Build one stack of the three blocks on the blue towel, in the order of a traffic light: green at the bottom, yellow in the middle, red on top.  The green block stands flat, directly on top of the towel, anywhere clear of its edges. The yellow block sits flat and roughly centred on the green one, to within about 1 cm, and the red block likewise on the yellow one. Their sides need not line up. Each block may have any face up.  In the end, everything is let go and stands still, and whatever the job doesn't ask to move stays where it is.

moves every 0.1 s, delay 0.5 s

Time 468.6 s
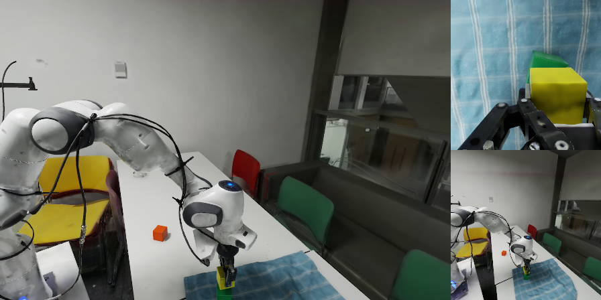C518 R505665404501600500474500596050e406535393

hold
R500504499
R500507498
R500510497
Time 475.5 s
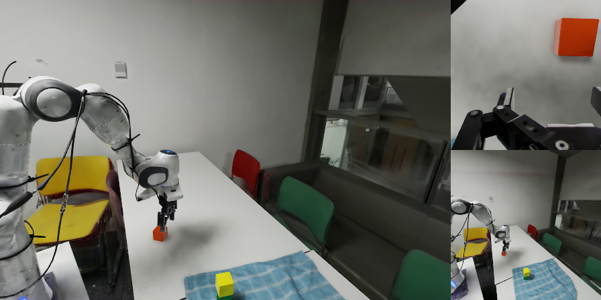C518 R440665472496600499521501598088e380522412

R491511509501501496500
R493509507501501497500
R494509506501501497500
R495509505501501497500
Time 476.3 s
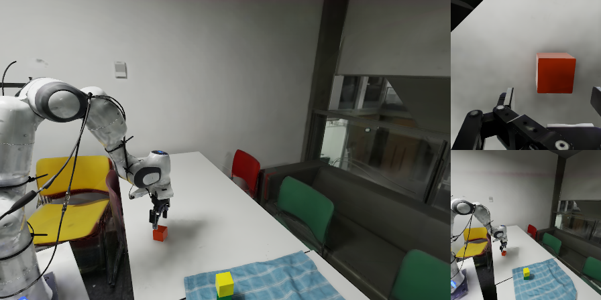C518 R430670480497600499523502597088e379523417

R500504502501501497500
R501503502501501497500
R501502502501501497500
R501502502501501497500
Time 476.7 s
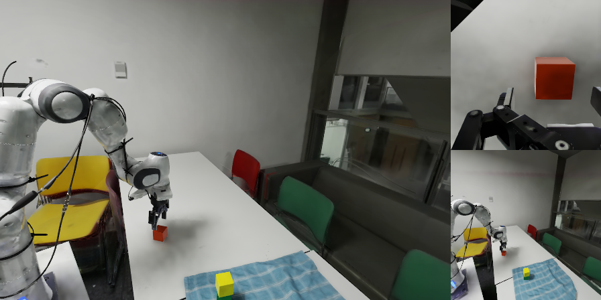C518 R429672481497600499523502597088e380524418

R500502502501501497500
R499502500
R498502498
R499501497
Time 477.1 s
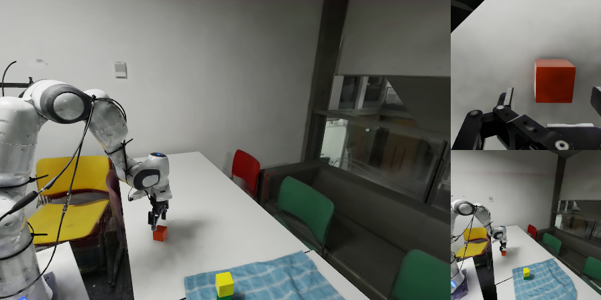C518 R429672481497600499523501597088e380524418

R500500497
R500499498
hold
hold
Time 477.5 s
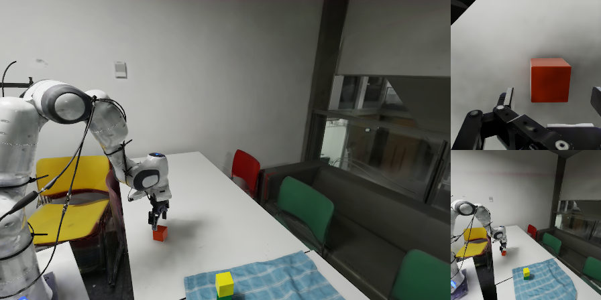C518 R429673483499600500524500597088e380525419

hold
hold
R500507500
R501514500
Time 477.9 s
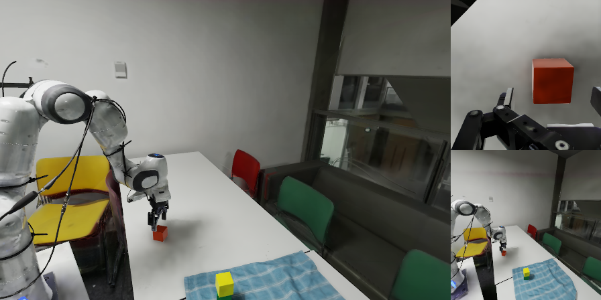C518 R429674482500600500524500597088e380525419

R501520501
R501522502
R501522503
R502519503
R502517504
R503515504
R503515505
R504515505
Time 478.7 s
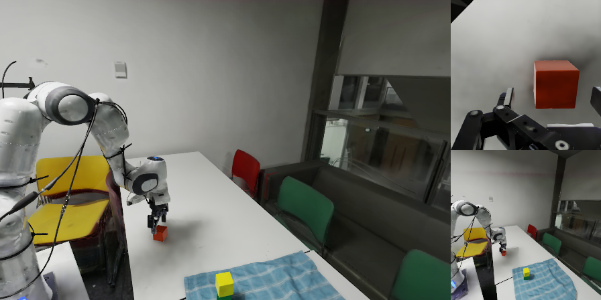C518 R429677481500600500524500597088e382526420

R504512505
R505509506
R505507506
R505505507
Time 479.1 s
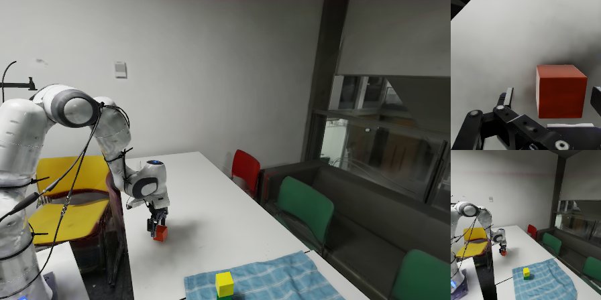C518 R428681481500600500524500597088e383528422

R505505506
R504505506
R504505505
R503504503
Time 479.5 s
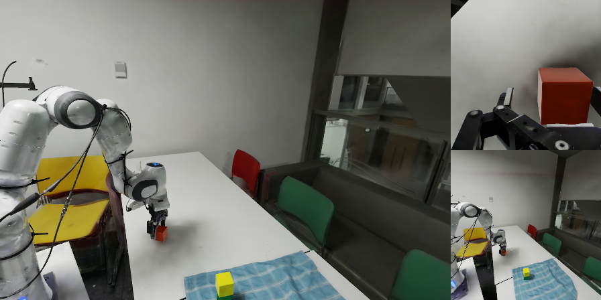C518 R428683481500600500524500597088e384529423

R501502502
R500501500
hold
R499498499
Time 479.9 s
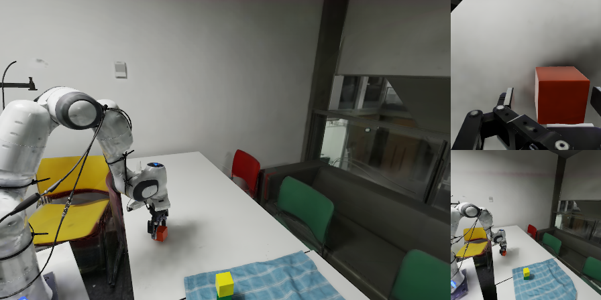C518 R429683482500600500524500597088e385530424

R499498499
R499498499
R499498498
R499498498
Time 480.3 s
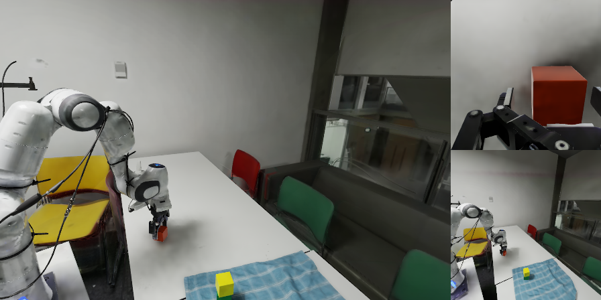C518 R429685483500600500524500597088e386531425

R499498498
R499498498
R499498498499500500460
R499498498499500500460
R499498498499500500460
R499498499499500500460
R499498499500500500460
R500498499500500500460
R500499499500500500460
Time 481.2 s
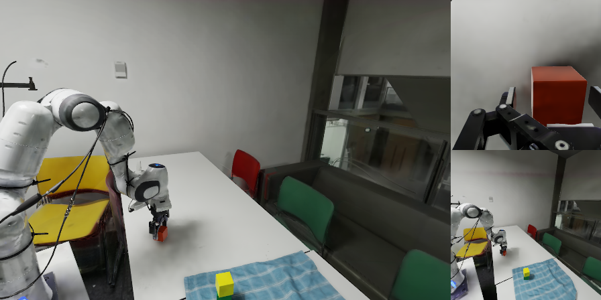C518 R429685483500600500524500597079e386531425

R499500499500500500460
R499500499500500500460
hold
hold
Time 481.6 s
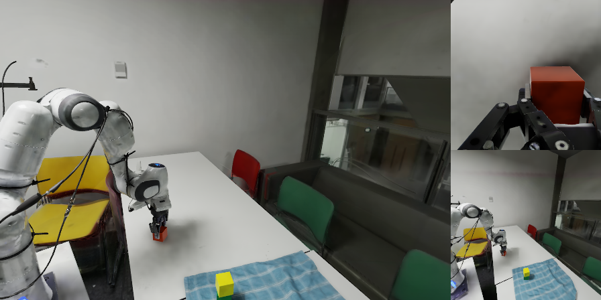C518 R429684483500600500524500597050e386531425

hold
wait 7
R501488500
R502476499
R507465493
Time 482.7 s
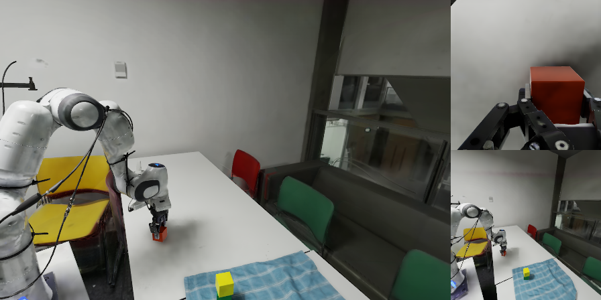C518 R429684482500600500524500597050e385530425

R511459487
R519462478
R524467471
R526474468
R528481466
R529485466
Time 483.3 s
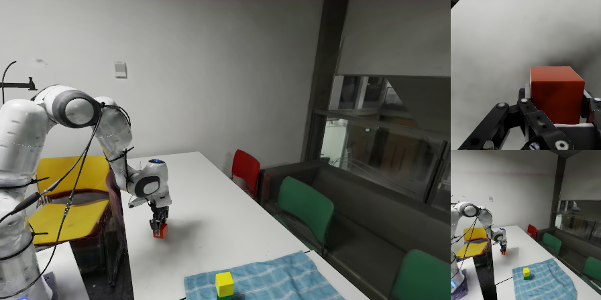C518 R431679482501600499524500597050e383528422

R528488468501499503490
R529489468501499502490
R530490469502498502490
R531490470502498502490
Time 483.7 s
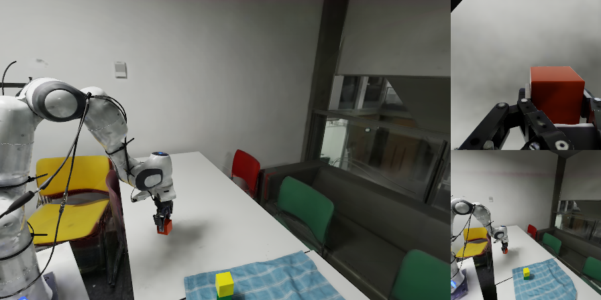C518 R438669474502600499525501597050e379523415

R532490470502498502490
R533489470502499502490
R534489473502499502490
R536489473502498502490
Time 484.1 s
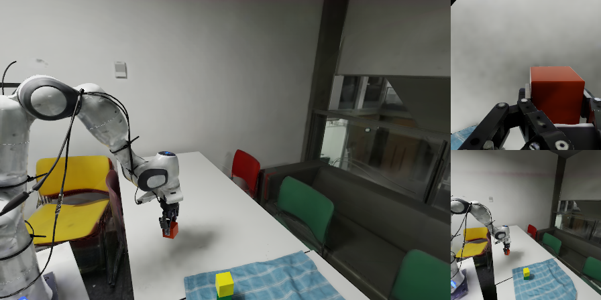C518 R447665463502600498525501597050e379521410

R537489473502498502490
R537490473502498502490
R537490473502498502490
R538490473502498502490
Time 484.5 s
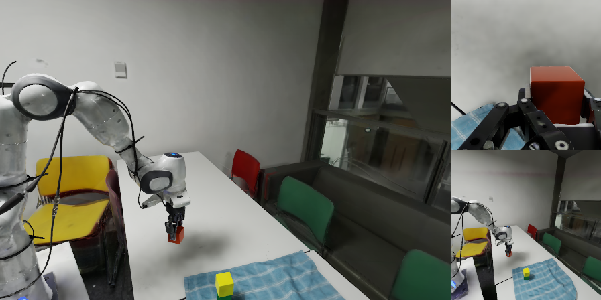C518 R455662452502600498525501597050e380520406

R538491474502498502490
R539492474502499502490
R540494473502499502490
R540496474502498502490
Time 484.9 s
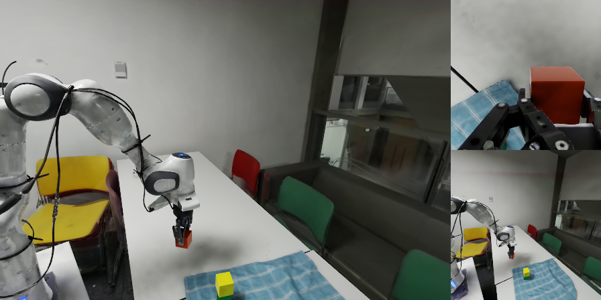C518 R465658442502600498525502597050e381520404

R541497473502498502490
R542498473502498502490
R542498474502498502490
R543499473502498502490
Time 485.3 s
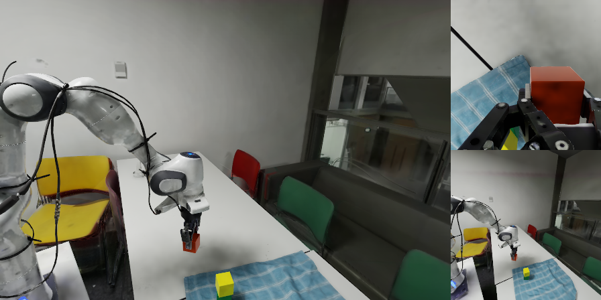C518 R474654432502600498525502597050e382520401

R544500473503498502490
R543502474503498502490
R534505483503498502490
R531507486502498502490
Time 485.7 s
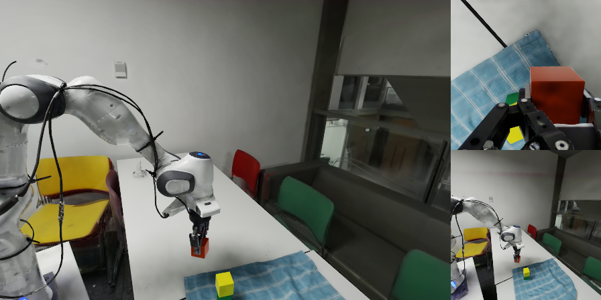C518 R483650421502600497526502597050e385521399

R528509490502498502490
R527509490503498502490
R524509492503498502490
R522510493503498502490
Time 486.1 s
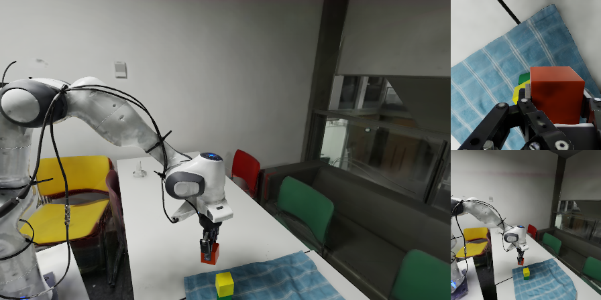C518 R492647411502600497526502597050e389523397

R520511495503498502490
R519512496503498502490
R518513496503498501490
R517513496503498501490
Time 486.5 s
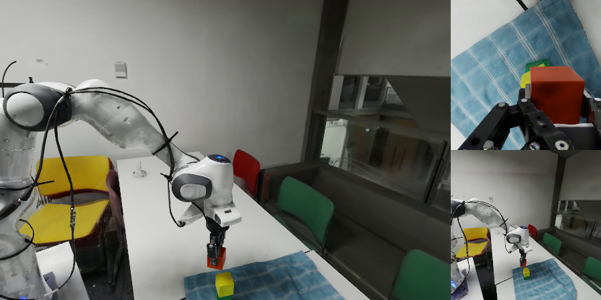C518 R497647407501600497526503597050e392525397

R515514498503498501490
R514515500503498501490
R513513501503498501490
R513512502503498501490
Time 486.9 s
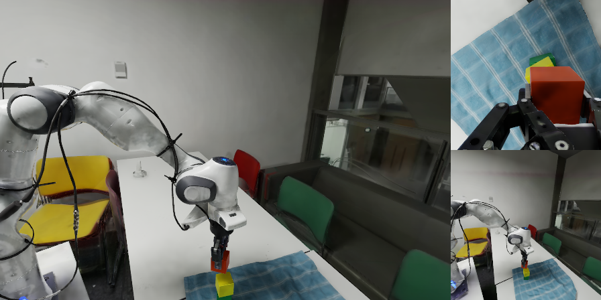C518 R500648404501600497526503597050e394526397

R513510502503498500490
R512509502503498500490
R511509502503498500490
R511508502503498500490
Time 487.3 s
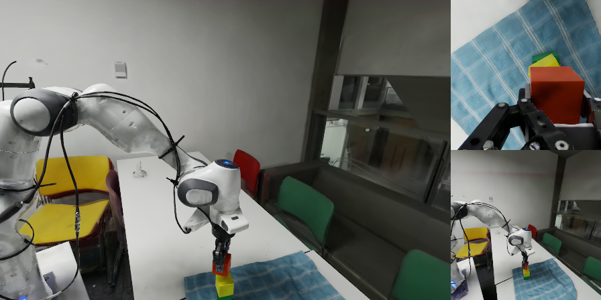C518 R501649403500600497526503597050e396527396

R511508501
R508506501
R505504502
R502501503
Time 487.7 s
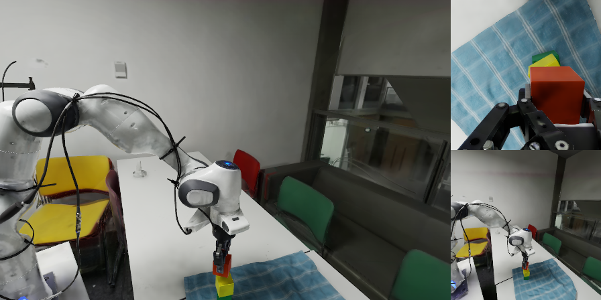C518 R501650403500600497525503597050e397528397

R500499503
R499498502
R499498500
R498499499
